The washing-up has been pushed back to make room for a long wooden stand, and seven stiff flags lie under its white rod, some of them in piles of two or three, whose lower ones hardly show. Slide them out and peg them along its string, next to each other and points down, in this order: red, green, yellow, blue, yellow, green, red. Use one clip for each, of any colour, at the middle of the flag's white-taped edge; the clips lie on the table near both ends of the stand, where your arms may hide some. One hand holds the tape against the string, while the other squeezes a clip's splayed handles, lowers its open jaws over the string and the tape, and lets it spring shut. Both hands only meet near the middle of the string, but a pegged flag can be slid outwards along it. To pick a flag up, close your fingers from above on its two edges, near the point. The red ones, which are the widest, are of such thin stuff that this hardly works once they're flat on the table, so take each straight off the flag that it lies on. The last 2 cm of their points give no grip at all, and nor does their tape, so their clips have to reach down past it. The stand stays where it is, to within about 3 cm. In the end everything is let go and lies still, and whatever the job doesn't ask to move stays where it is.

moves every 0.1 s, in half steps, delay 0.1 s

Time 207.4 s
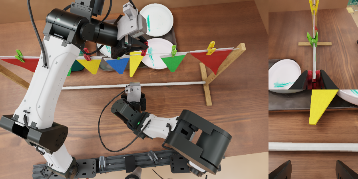C571 R498701317497555583600501504050 L509621327585552504503502400015

R503500525501514492500
R504496535503520492500
R504496539505522492500
R506496537505522492500
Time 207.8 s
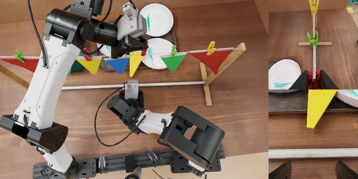C571 R497702321505557582600495497050 L509621327585552504503502400015

R507498531504514496500
R507498529506510499500
R507500527504504498500
R503500528
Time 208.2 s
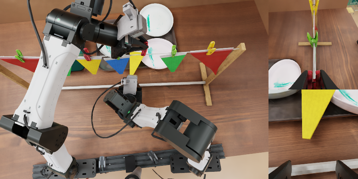C571 R498703326512556582599493490050 L509621327585552504503502400015

R501500528
R497502526
R495504524
R495506524
